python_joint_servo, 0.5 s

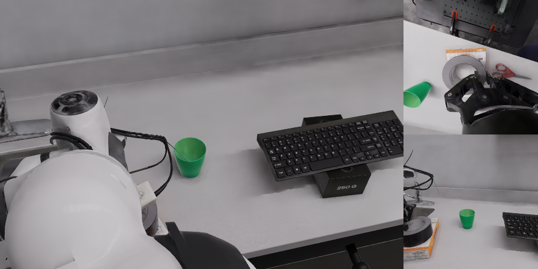R joints -6 -32 17 -164 12 135 -14, 334 56 84, 2 -1 -100, -26 97 -1, 22. Camera -194 11 874, 66 -19 -72, -27 -96 1
arm.servo_j([-0.101, -0.555, 0.299, -2.864, 0.204, 2.351, -0.246])
arm.gripper.move(0.022)

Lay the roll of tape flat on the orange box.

arm.servo_j([-0.092, -0.545, 0.288, -2.864, 0.204, 2.344, -0.247])
arm.gripper.move(0.044)
